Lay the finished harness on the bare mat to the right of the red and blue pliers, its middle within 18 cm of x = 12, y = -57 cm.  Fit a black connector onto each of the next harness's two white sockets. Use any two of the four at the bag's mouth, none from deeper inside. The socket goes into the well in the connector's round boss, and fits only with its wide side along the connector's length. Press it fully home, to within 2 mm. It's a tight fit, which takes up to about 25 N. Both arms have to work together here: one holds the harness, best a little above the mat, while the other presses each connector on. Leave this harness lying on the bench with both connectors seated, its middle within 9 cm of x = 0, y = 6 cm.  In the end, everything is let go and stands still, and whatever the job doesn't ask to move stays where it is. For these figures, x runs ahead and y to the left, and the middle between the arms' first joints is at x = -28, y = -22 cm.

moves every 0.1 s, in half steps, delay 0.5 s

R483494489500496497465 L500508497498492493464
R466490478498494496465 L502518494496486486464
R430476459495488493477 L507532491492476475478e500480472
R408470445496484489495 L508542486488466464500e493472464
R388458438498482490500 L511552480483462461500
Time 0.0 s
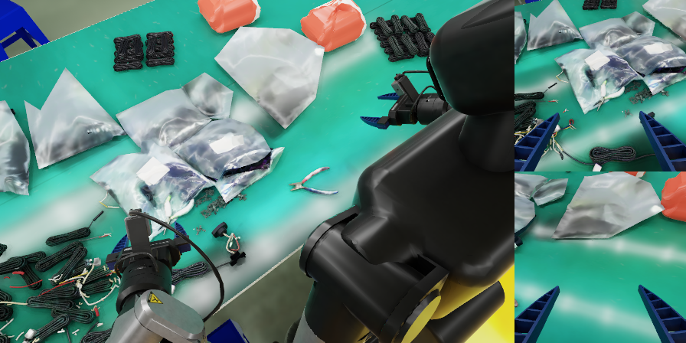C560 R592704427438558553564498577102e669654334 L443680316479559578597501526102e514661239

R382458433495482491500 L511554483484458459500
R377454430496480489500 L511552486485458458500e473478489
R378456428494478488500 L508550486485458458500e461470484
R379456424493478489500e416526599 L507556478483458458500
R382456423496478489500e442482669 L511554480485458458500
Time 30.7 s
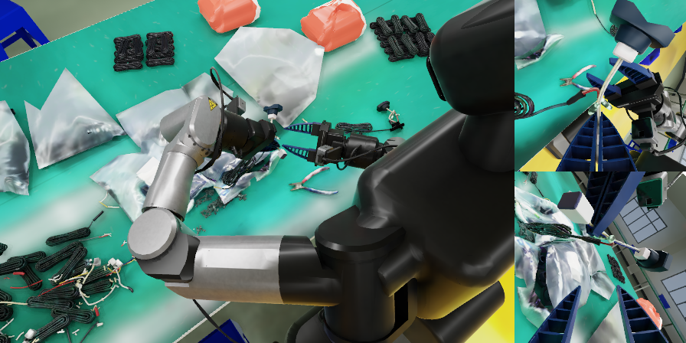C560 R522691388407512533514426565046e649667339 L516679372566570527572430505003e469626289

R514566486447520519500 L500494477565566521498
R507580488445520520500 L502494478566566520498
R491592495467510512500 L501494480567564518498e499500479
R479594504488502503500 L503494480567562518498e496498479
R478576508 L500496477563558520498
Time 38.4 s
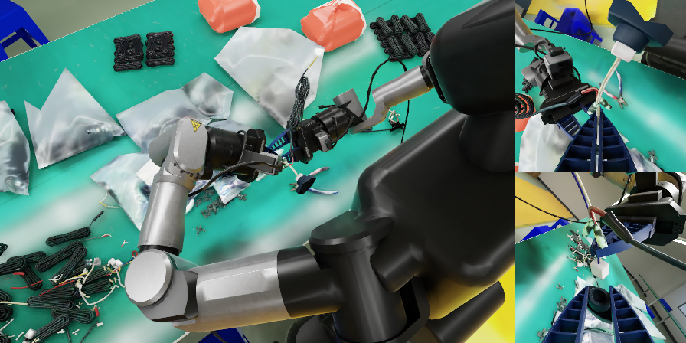C560 R508683366418496443465426557026e615640399 L517675359574564523479554419003e469631277

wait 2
R496494492500498500490
R492488481498494499490
R490484477497492498490
R490486474497492498490 Le493482497
R497488482 Le493478497
R503494490
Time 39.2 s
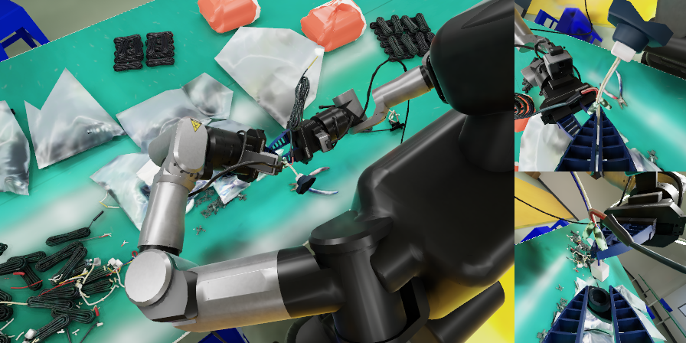C560 R508683365418495443465426557026e615640399 L517675359574564523479554419003e469631277

R505498497
R505498497
R505496497 L498500499
R505494494 Le493480497
R504496495 Le494482498
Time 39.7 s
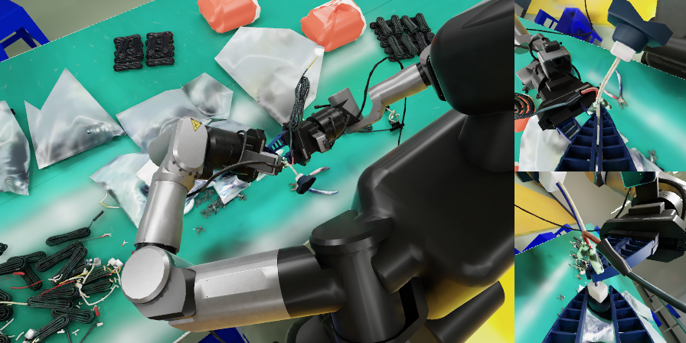C560 R507680361421495439461427557026e613638400 L517675359573564523478554419003e468628277

R502496497 L496502502
R502496497 L496502502
R501496496 L494502501
R501496496 L497502500
R501496496 L497502500
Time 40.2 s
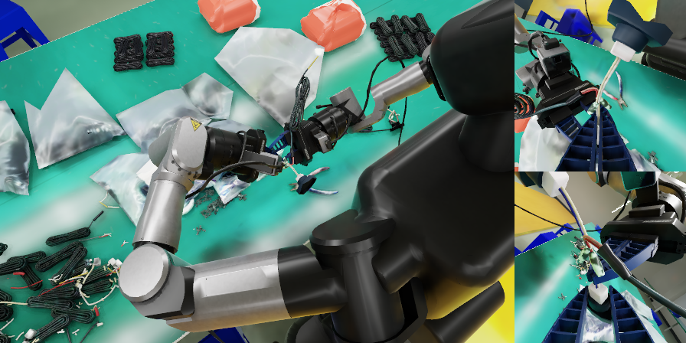C560 R507679360421496439461427556026e615637401 L517675359574563523479555419003e468627277

R501498496 L497502500
R502498497 L497502500
R502498497 L497502500
R501498496 L497502500
R501498496 L497502500
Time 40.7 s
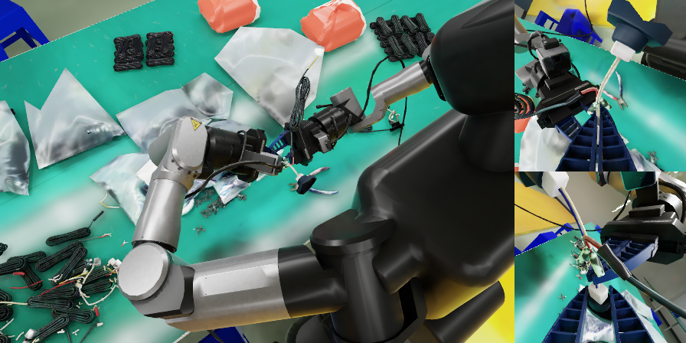C560 R508679361420496440461427556026e615637401 L517675359574563523479555419003e467627277

R500498497 L497502500
R501498498 L497502500
R503492493 L494504501499498502498
R507488488499498502490 L492506501
R507484485498496503490 L489508501500496503498
R507480482498496506490 L483510502499496504498
R505480481498496506490 L483512502499496504498
R504480483496494505490 L480512502499496504498
R504482483496494505490 L481514505499494504498e495486496
R503482484496494505490 L481514505499494504498e495486496
R503482484496496505490 L482514503499496504498
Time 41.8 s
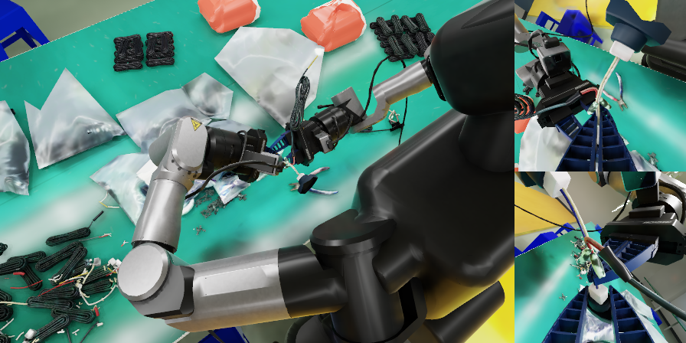C560 R508679360420496440461427556026e616637401 L517675359574563523479555419003e467626277

R504482483499496504490 L482512503501496506498
R503482484499496504490 L482512503499496504498
R503484484496494505490 L482512503499496504498
R503484484496494505490 L482512503499496504498
R504484485498496503490 L483512505499496504498
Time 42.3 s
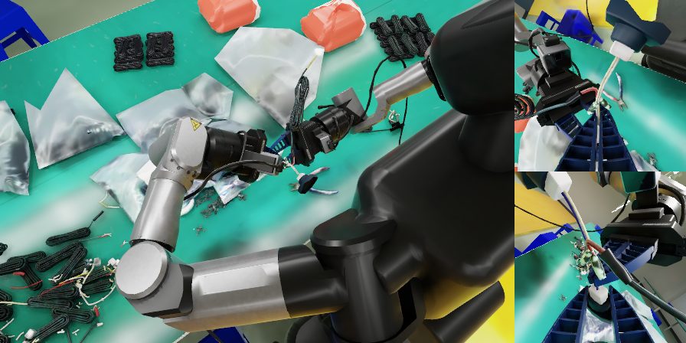C560 R508678360420496440461427557026e616637401 L517675359574563523480554419003e467625277

R503484487498496503490 L485512503501496506498
R503486487499496504490 L485512503501496506498
R502488488499496504490 L485510503
R502488488498496503490 L485510503
R502488488498496503490 L485510503
